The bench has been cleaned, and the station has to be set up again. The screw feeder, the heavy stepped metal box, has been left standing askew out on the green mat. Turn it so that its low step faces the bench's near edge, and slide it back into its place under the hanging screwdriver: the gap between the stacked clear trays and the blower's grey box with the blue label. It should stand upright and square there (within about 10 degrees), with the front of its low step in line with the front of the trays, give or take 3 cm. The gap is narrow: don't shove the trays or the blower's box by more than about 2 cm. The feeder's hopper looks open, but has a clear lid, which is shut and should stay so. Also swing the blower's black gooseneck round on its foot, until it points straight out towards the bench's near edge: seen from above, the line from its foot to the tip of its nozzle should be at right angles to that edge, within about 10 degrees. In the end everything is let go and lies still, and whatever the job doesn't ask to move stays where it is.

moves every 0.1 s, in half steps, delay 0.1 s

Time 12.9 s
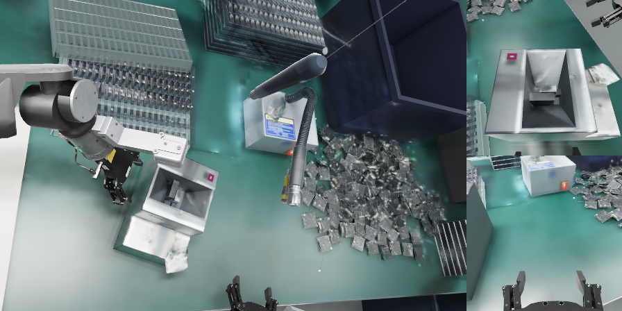C557 R613690253527551582595500468069e550645133 L549692302559579486475501403070e432642287

R505492479500508500500 L504492499
R504492482 L503490497
R505490483500504500500 L503490497
R505492485500504500500 L503488497
R504492488502506499500e504480486 L503488497
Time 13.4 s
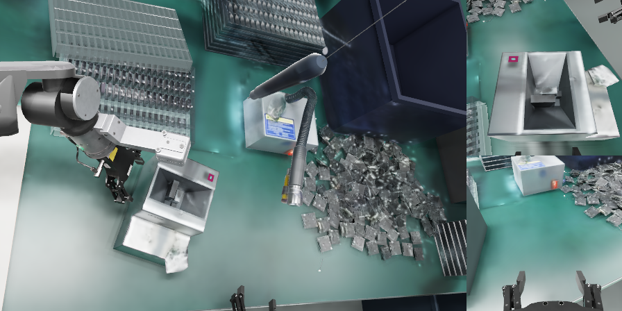C557 R614688249531551580593500464069e546642131 L549690302559580486475501403070e432641287

R502490489e507478485 L503488497
R498498488498502501500 L503490497
R502496493 L504494499
R501496497 L501496497
R502494499 L501496497
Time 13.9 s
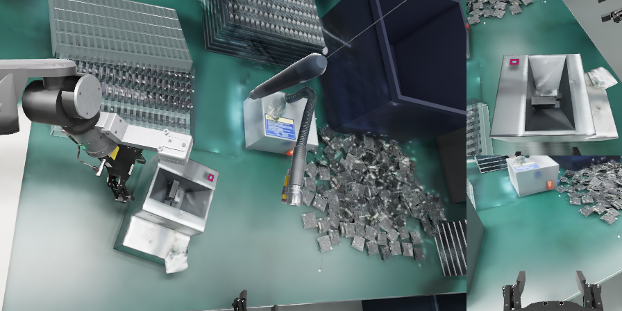C557 R614686247533550580592500462069e546639129 L549689302559579486475501403070e433641288

R501492497 L501496497
R501490497 L501496497
R500500500 L500500500
R500500500 L500500500
hold
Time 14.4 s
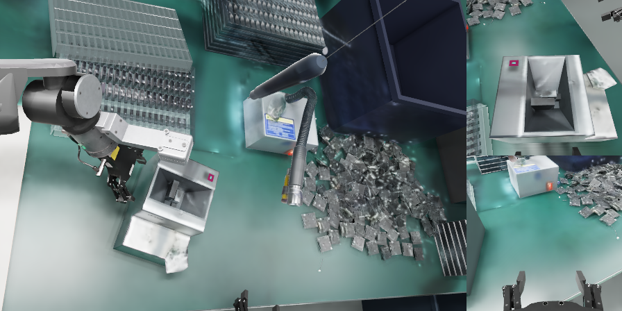C557 R614685247533550580592500462069e546638129 L549689302559579485475501403070e433641288

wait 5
L500522500
L499540498
L498552494
L497550492499502503500
L498550494
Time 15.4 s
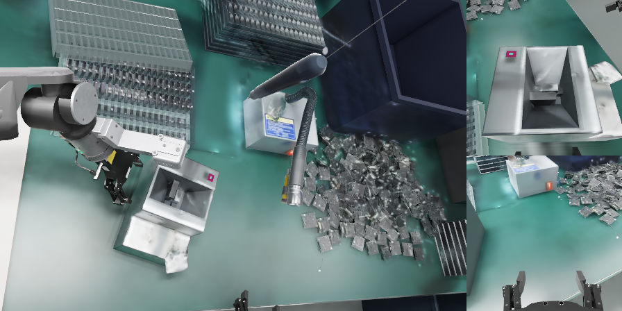C557 R614685247534550580592500461069e545638129 L549696302559579485475501403070e433643286

L500550494
L504528494
L510506492
L515492495
L514490497
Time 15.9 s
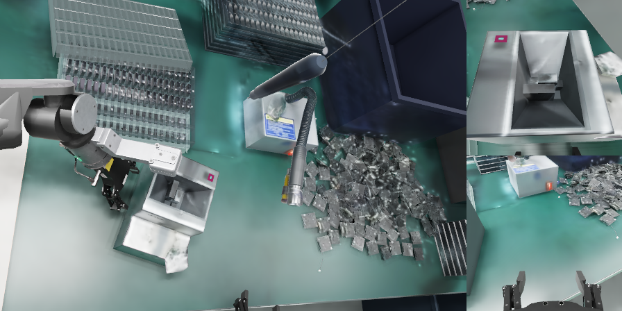C557 R614685247534550580592500461069e545638129 L551702301558580484474500403070e434645285

L513486495500498500500
L514484493
L520480491501496496500
L520480491500494494500
L526478489499494492500
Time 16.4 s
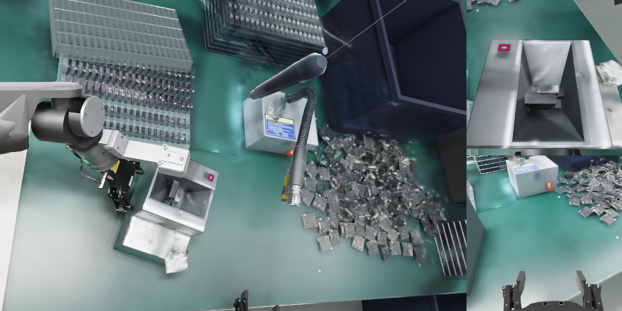C557 R614685247534550580592500461069e545638129 L552700300558580486479499402071e436646285

L531474487501496491500
L533472484502496493500
L533476484500496494500
L535480485500498494500
L534484488502498493500
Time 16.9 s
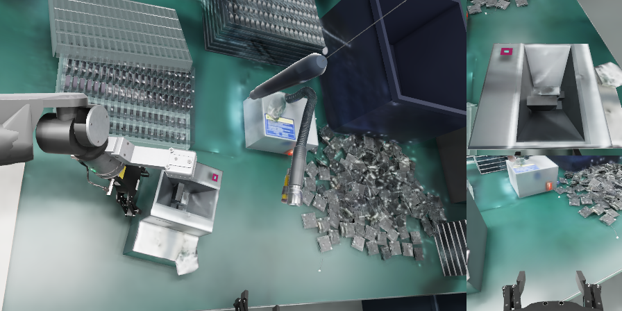C557 R614685247534550580592500461069e545638129 L556699298560580489484499401071e438648283

L532486489502496493500
L529486487501496496500
L544482486502492495500e530520489
L541486479500496494500
L546482481502494493500e533518490
